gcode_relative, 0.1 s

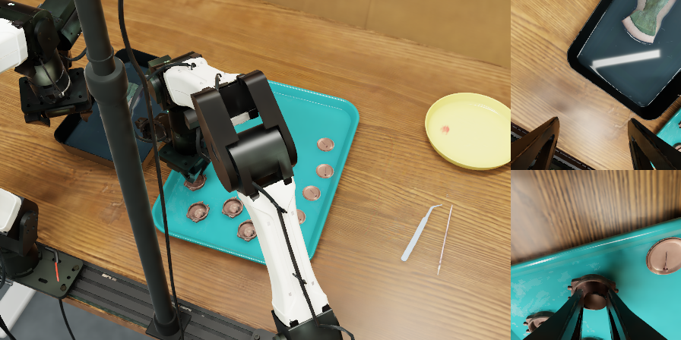R 266 64 26, -1 -2 -100, 97 -22 -1, 17. L 216 268 147, 15 11 -98, 57 -82 0, 58. Camera -343 -303 999, 55 22 -81, 38 -93 0

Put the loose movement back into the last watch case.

T1 G91 G1 X0.0 Y-0.6 Z0.0 A0.0 B0.0 C0.0 S10.9
T2 G91 G1 X0.0 Y0.0 Z0.0 A0.0 B0.0 C0.0 S57.7
